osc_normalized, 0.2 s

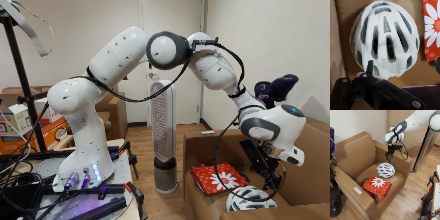R 637 -224 27, 3 23 -97, 22 95 23, 88. Camera 100 -626 523, 30 90 -31, 95 -32 -3

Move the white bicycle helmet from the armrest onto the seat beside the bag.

done
